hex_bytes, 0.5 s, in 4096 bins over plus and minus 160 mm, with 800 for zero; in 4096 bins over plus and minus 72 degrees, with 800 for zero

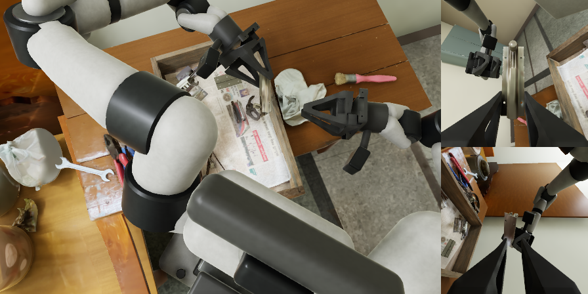R 166 584 225, -99 5 14, -5 -100 3, 21. L 85 603 302, 66 32 -68, -50 86 -9, 32. Camera 912, 0 97 26, 100 0 0

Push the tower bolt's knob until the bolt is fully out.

7CF4A8B9BB4C76F6CEC11600E547645547825D4FFF
